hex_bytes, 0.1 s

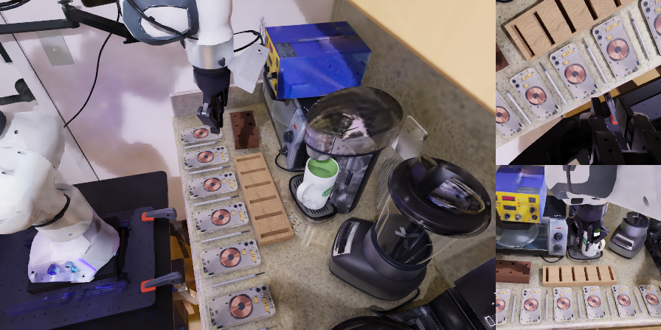R -72 462 535, -1 100 0, -27 0 -96, 17. Camera 749, 0 75 66, 100 0 0

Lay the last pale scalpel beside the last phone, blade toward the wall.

7F57FC7FD800800800CCA
